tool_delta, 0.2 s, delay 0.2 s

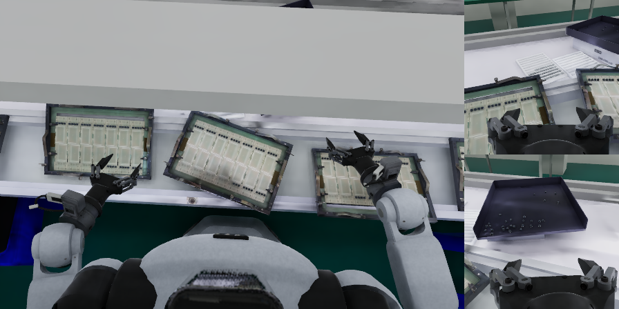R 331 864 281, -20 56 80, 97 0 24, 90. L -313 856 201, 26 55 79, 95 0 -31, 90. Camera 1022, 0 97 25, 100 0 0

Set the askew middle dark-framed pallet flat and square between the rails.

R494484499495493506448 L505505516500493500448
